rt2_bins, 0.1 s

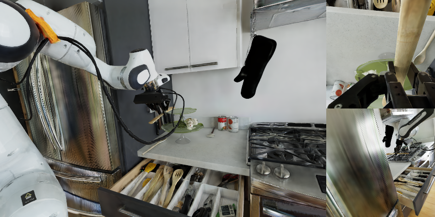R 595 -22 285, 49 0 -87, -5 100 -2, 21. Camera -137 -413 454, 87 46 -17, 45 -89 -9

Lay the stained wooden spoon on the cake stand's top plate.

0 139 130 130 128 129 127 255
